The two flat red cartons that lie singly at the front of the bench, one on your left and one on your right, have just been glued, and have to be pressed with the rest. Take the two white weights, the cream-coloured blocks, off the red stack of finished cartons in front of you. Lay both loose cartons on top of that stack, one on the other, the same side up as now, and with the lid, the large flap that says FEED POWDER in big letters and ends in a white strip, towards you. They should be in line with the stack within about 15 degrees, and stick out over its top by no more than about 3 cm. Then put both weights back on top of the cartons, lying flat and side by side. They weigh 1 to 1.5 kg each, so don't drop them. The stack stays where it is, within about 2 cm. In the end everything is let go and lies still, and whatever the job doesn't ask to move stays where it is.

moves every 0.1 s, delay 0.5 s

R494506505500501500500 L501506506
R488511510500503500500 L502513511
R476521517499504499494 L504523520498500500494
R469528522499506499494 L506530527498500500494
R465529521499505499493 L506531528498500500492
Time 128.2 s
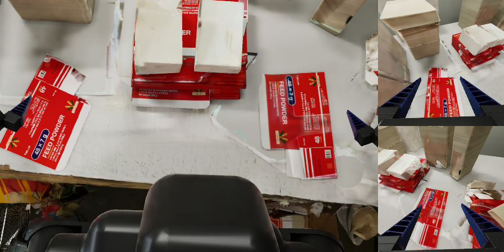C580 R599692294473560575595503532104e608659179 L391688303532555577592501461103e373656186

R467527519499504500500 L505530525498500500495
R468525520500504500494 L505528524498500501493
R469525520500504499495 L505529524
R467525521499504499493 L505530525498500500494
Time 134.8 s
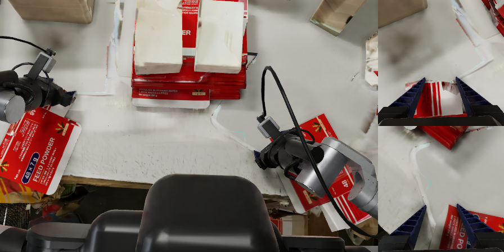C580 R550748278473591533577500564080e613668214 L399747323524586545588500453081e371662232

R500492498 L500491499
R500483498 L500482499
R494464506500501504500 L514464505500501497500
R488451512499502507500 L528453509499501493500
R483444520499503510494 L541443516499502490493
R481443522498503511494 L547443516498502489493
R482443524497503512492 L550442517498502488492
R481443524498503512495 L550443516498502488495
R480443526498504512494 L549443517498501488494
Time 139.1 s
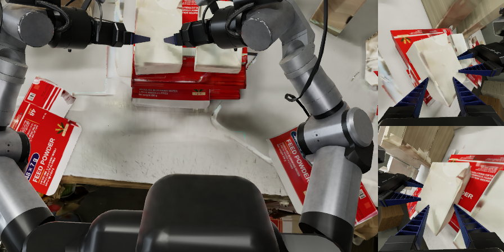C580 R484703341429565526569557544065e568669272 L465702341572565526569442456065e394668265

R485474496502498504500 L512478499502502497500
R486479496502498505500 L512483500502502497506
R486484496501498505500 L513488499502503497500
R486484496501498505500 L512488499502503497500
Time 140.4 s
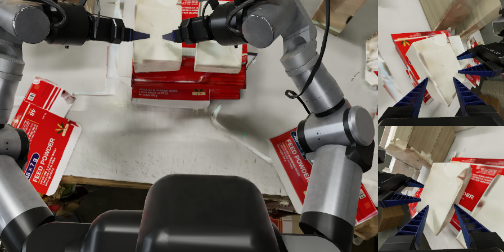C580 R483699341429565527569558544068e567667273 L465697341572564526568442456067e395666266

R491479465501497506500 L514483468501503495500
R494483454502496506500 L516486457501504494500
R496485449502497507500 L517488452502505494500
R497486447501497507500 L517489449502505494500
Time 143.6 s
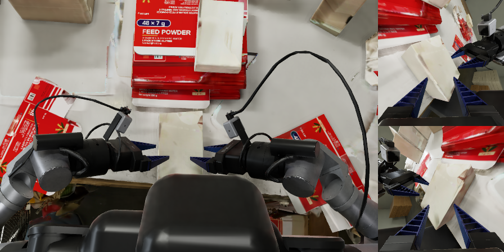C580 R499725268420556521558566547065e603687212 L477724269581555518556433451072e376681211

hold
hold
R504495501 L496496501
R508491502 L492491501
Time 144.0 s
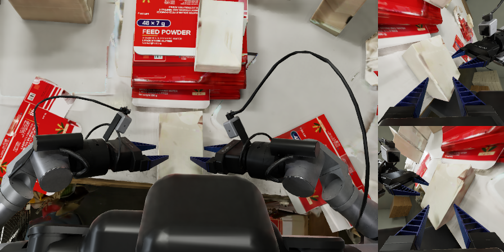C580 R499725268420556521558566547065e603687212 L477724269581555518557434451064e376681211

R511477510 L491477510
R512465517 L492466518
R513462535 L503463536
R513466547 L512468548
R513467557 L519468556
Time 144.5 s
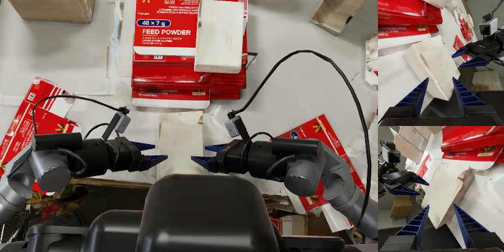C580 R500725269419555521558567547065e604687212 L476723269581556518557434451064e375681211

R513466559 L522467558
R517469563501502498500 L524470562
R521473564501503497500 L525474564501500502500
R526481564501504496500 L525482565501499504500
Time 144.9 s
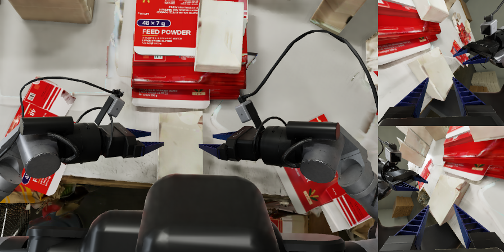C580 R505712278419555520558567546065e606680220 L475711279581556518557433452064e374676222

R530488564501505495500 L525487565501498505500
R531493559500505494500 L524493561501498506500
R531495556500505494500 L522493558501498506500
R522497540500504496500 L516496541500498504500
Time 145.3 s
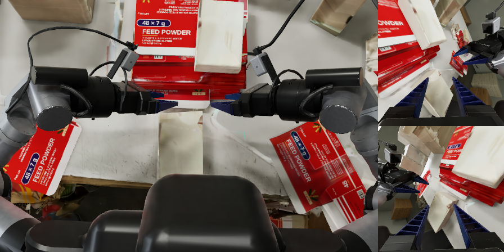C580 R513699302421557522560566546065e603675238 L485699302581556518557434451064e384676248

R513498525500503497500 L510497526500498503500
R505500510 L504500511
R501500502 L502499503
R500502499
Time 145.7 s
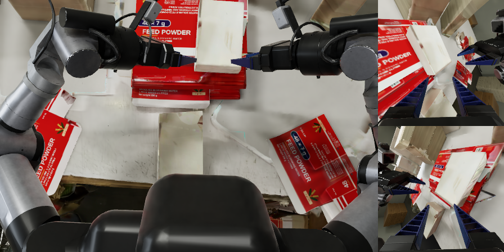C580 R526694326426562528567560543065e598669251 L496695327576562521563440451064e401672268

hold
hold
hold
hold
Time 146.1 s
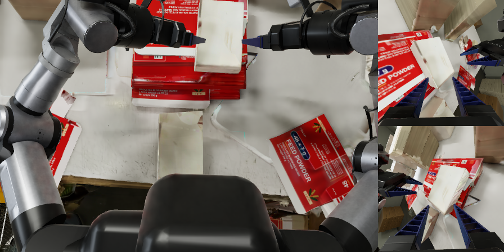C580 R531693335429564531570558541065e594665257 L499694336573564523566442452064e410668275

hold
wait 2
R497505505 L502506506
R493511511 L505511511
R490520515 L507520514
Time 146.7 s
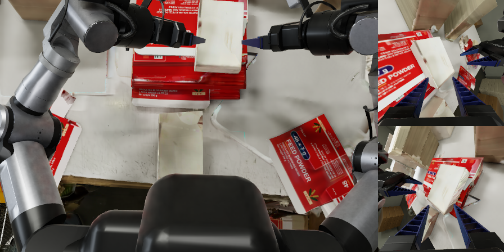C580 R531694335430564530571558541065e594666257 L499694336573564523566442452064e411668275

R490525516 L507525515
R493527509 L506527509
R495524504 L504526503
R495516501 L505517500
R493507500 L507508500
R493500500 L507499501
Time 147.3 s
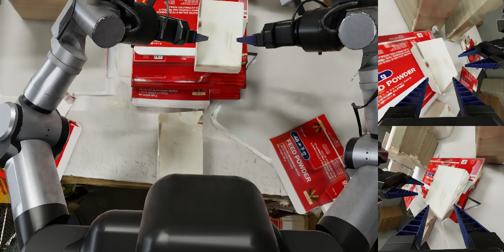C580 R528700339430565530571557541065e590667260 L502699341573564523566443451064e414669276

R494498500 L506497500
R494495500500499501500 L505495500500500499500
R493493500 L507493499
R491491500501499502500 L509490498501501497500
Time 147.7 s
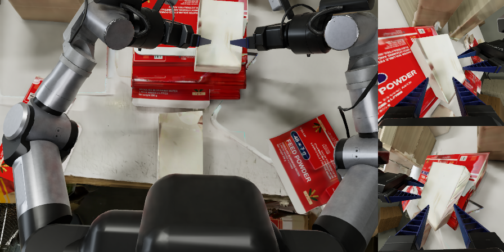C580 R526707341430565530571558541065e588671261 L504708342573565523566442452064e417673275

R489489500502499503500 L511488497501502496500
R488486500502498504500 L513485497501502496500
R487484500502498504500 L514483497501502496500
R488479500501498504500 L514478497501502496500
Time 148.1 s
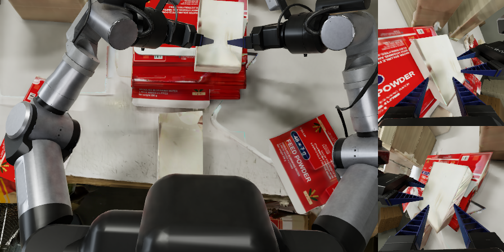C580 R524707341430565529571558541065e587671261 L505708342572565523567442452064e419673276

R488475499501498504500 L513474497501502496500
R488478500502499504500 L513476497501501496500
R488484499502499504500 L513483497501501496500
R488487499502498504500 L513487496502502496500
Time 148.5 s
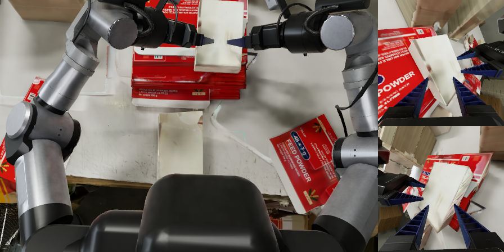C580 R524707341430565530571557541067e587671261 L506707342573565523566443452066e419672276

R488488499501498504500 L513487496502503496500
R488488499501498503500 L513487496501502496500
R488488499501498503500 L513487496501502496500
R488489499502498504500 L513488496501502496500
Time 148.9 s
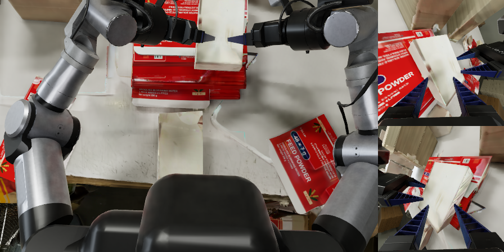C580 R524703341430565530571558541067e587669262 L506703342572565523567442453066e419671277

R488490499502498504500 L513487497501502496500
R488490499501499504500 L513487497501502496500
R488486496501499503500 L512484494501502496500
R488483493501498503500 L512481490501502496500
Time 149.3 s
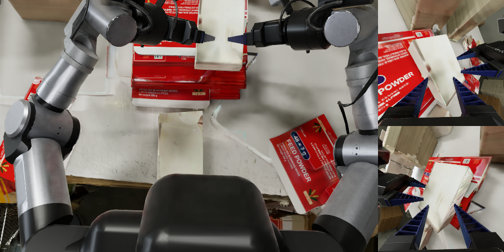C580 R524703341430565529571558541067e587669262 L506703342572565523567443452067e419671277

R485482482502497504500 L508480479501502495500
R481484472501497505500 L504482469501502495500
R476486462501497505500 L498485460501503495500
R474487456502497505500 L495487455502503495500
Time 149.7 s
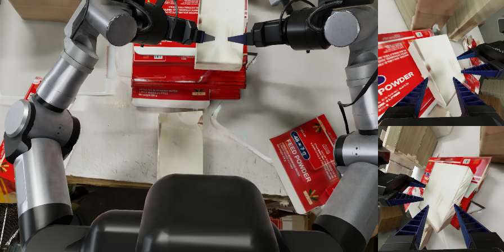C580 R524703341430565530571558541067e587669262 L506703342572565523567443452067e418671276

R474489453502496506500 L494489452501503494500
R475490454501496506500 L494489452501503494500
R475490454501496505500 L493488452501502494500
R475489454501497505500 L493488452501502494500
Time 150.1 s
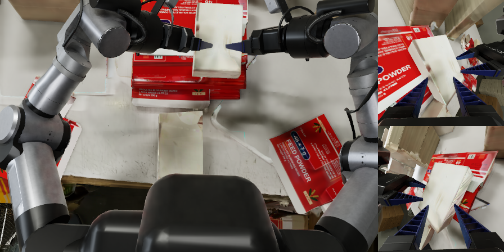C580 R522700333429565529570558541067e591671258 L503700334573564523566441453067e412672273

R476490454502497505500 L493489452501503494500
R476491454502497505500 L493489452501502494500
R476491454501497505500 L492490452501502494500
R477490454501497506500 L492490452501502494500
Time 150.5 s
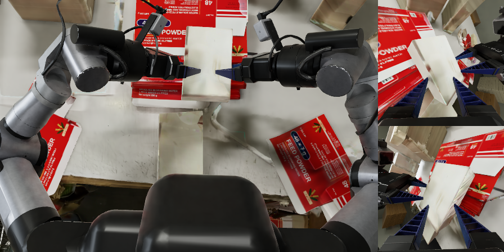C580 R515700316427562527567561542067e597675248 L496700318575563522564440453067e398677264

R478491457501497506500 L492491455501502495500
R479493459501497505500 L493493458500502495500
R483501466501497505500 L498501465500502495500
R487508471501498505500 L501509471500501496500
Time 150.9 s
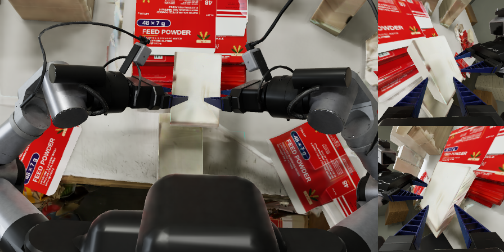C580 R507700299425561525565562544067e601677240 L488700300577560521562438452067e387678250

R490508481501499504500 L504509481501501496500
R491506488500498504500 L506507489501501496500
R493503495501499503500 L506503496501500497500
R495502497 L505501496
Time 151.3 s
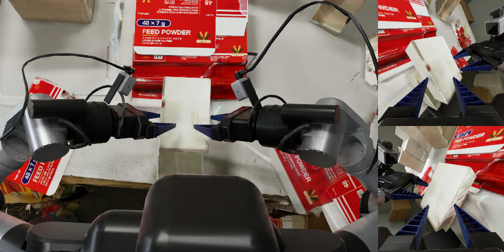C580 R501700284423559524562564545067e603680233 L481700285579558520560436452067e378678235

R498500499 L503500498500501498500
R501501500500500501500 L500501499500500499500
R503501501 L498502500
R505503502500501499500 L496504500500500501500
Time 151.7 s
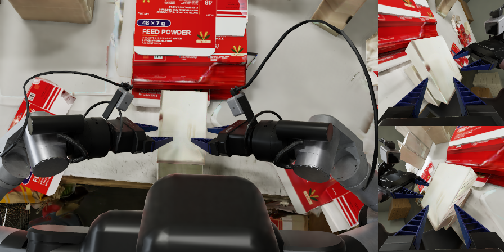C580 R500706278422558523561564546067e604683227 L480706279579558520559436451067e376680227

R504503501 L496503500
R502502501 L498501500
hold
hold
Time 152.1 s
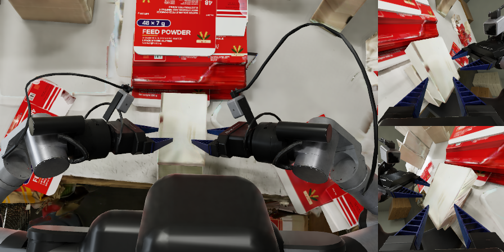C580 R500708277421557523561564547066e604684225 L480708278580557520559435451065e376681225

R506498500499501501500 L495497500499499500500
R511496500 L490495499
R521497500499505505500 L480497499497495498500
R529500498499509509500 L473500499494492496500
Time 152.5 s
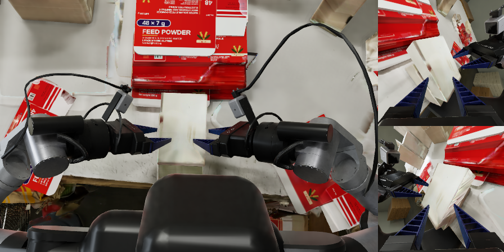C580 R501709278422558524561564546065e604683224 L479709279579558520559436451064e376680224

R538505496498513511495 L466502499492490494495
R542504496498514513495 L462502499491489494495
R553506496497517516493 L453502499489485493493
R562507497497520519495 L447502499488483492495
R569510494496523520493 L441503498486481491493
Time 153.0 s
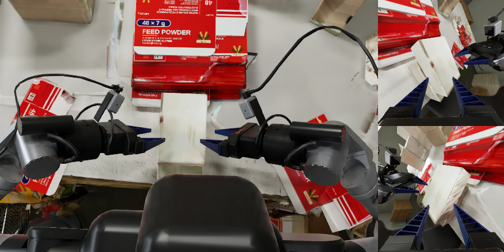C580 R507708277420554526560567544065e606682215 L474707278580557521559433456064e375678219

R572509492495524521495 L438503497486481490495
R572512486494525519494 L437507492487479490494
R570513481494526518500 L438509487488477491500
R564516470493526514495 L442513478490475493494
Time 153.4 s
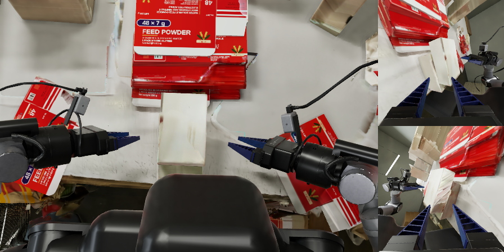C580 R521708275416539539552578535059e603682189 L460707278581553525559424472058e374677205

R560518464491526511500 L444516473493474494500
R553519455489525508500 L450520465495473495500
R548520450488525506500 L453522461496471497500
R541521445486524503500 L458524457497471498500
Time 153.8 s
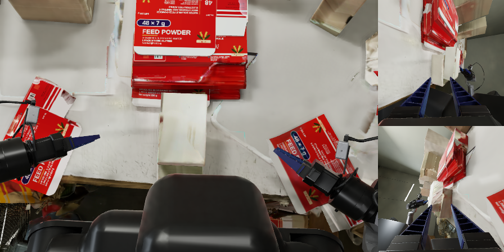C580 R549711270424517563535592517051e586685167 L437709277580548537551414503050e378676189

R537522442486524501500 L461525454499471499500
R536522441485524501500 L463526453499471500500
R536522440485524501500e475469485 L463526453499471500500
R533519444486522501495e482470489 L465524456500473500495
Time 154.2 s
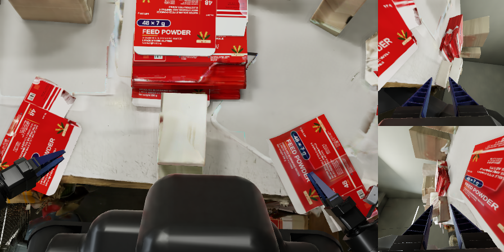C580 R574719252452515587519598493046e569680153 L412716265564546562535411531045e393675167

R529520447487519501495 L467522459500475500495
R521513463491514501500 L477515470499482500500e518490494
R514508476494509500500 L485510480499489500500e505486494
R507503489498504500500e502490498 L494506490499496499500
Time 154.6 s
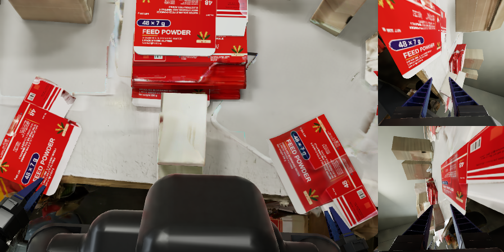C580 R588728229482532593509595469046e554670145 L396727248535547581519412543045e415674153

R504501496e504492499 L498502496
R501501498
hold
hold
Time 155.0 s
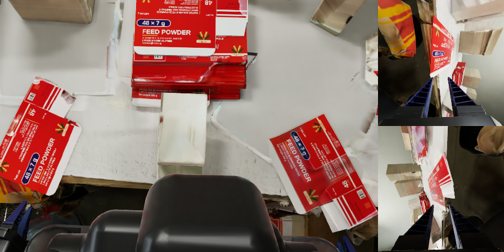C580 R596734211502545589499589455042e548662142 L384734235510546588506411546040e428674149

hold
hold
hold
hold
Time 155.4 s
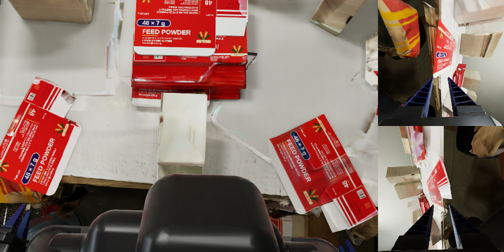C580 R598735209504547588497588453042e549661142 L383735233507547588504412547040e428673149

R501508501503501499500 L503508501504500500500
R502515502507502499500 L507515501507501500500
R502527506512504500500 L512528503512501498500e497526512
R504535507516505500500e515550519 L515535504515501498500e491533518
R503528516512504501500e516536517 L513530512510500497500
R503518523505502502500 L507517522506499498500
R503506528 L504506528
R501502530 L503503528e490498501
R499498523501499500483 L503498522500501500484e487492497
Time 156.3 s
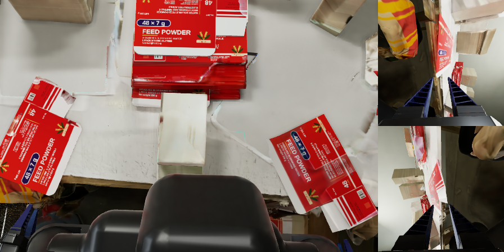C580 R600742209509535593499594465042e550670144 L387742233510535593505406535040e428680152

R498497516501499500483 L504499512499501500484
R499497509500499500466e506495498 L502498507500500500466
R498497507500499500474e506494498 L501497505500500500474
R498499503500499500487 L500498503500500499487e493494498
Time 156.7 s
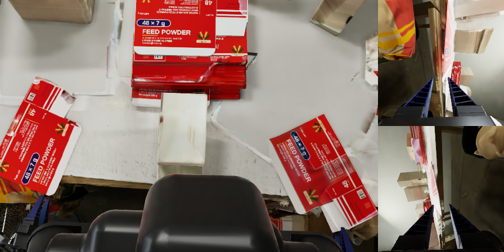C580 R602749218512529595496596472042e554679149 L389749241509527596503404527040e427687157

R498502501500500500488 L500500501500500500492e493494498
R498502500500500500488 L500502499499500500492
R498502500500500500488 L501503499499500500492
R498502500 L500502499
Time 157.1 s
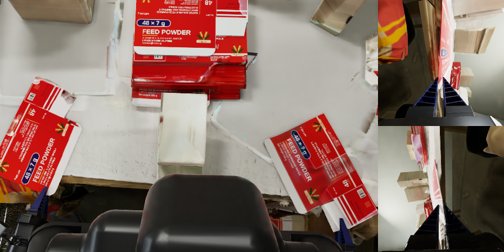C580 R602747223512528595497596473014e555679148 L390748247510527596503404527011e424685156

R498502500 L500502499
R498502501 L500502499
R498502500
R499502500
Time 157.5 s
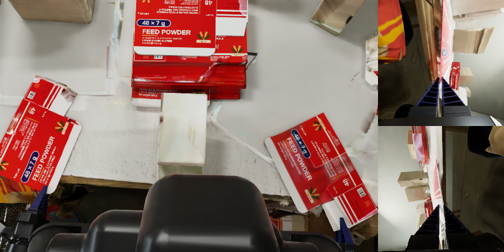C580 R602747224512527596497596473013e556678148 L391747247510527596503404527008e422684156

R499496502501499500490 L500495501501501500492
R499489503503498500490 L500488503503501499492
R499471508508497500490 L500470508508503499492
R500456511511496499489 L500455512512504499492
R500451512513495499492 L499449513514505499494e488491498
R500451512513495499495 L500450513514505499500e486491498
R501462509510497499500 L502464509510504499500
R501474506506498499500 L502476506507503499500
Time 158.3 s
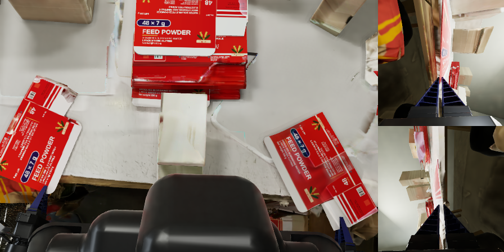C580 R602745224511525596497597475012e556678148 L391746247511526596503404526008e422684155

R501487503503499499500 L500486503504501500500
R500493501 L500492503
R500496501 L500495502
R501496501 L499496501
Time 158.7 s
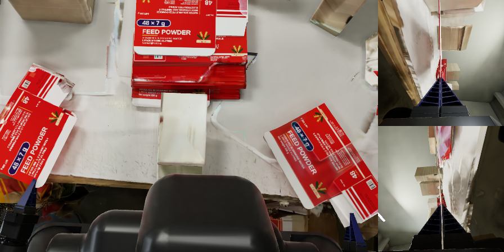C580 R602728229505509599499600491005e557676147 L390728252517510598501400510003e418681155

R501496501 L499496501
R501496501 L499496501
R500497501 L500497502
R500498500 L500498501
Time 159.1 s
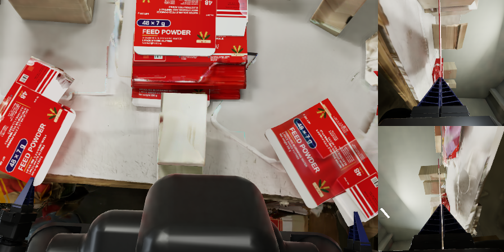C580 R602723230504505600500600495005e557675147 L391723253519505598501400505003e417680155

hold
hold
hold
hold
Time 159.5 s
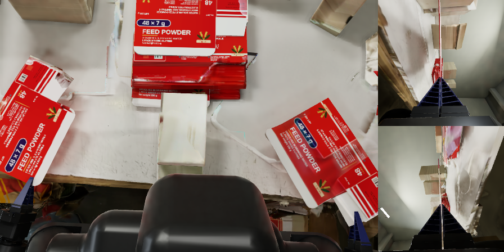C580 R602722230504504600500600496005e557675147 L391722253519504598501400504003e417680155

R498495502500499500496 L502495506500504500498
R497490505 L505490511500509500498
R494478510500497500496 L510480523500520500498
R491469514500496501496 L513473532500528500498
R488463517500496500496e493483493 L516468540500533501498
R487461519500495500496e492484493 L518467543500534501498
